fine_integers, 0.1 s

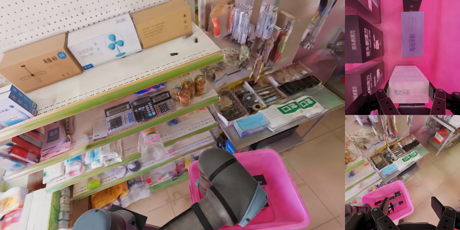R 375 -359 135, 50 0 -87, 1 -100 0, 88. L 287 -132 -770, 1 0 -100, -92 -40 -1, 73. Camera 79 -16 463, 52 30 -80, 30 -94 -16
37503,-35890,13545,-30321,-112,-8139,8758,28652,-13208,-77049,-26208,17203,-26,7347

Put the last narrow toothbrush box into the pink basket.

37503,-35889,13546,-30321,-112,-8139,8760,28564,-13199,-77060,-26207,17203,-12,8746
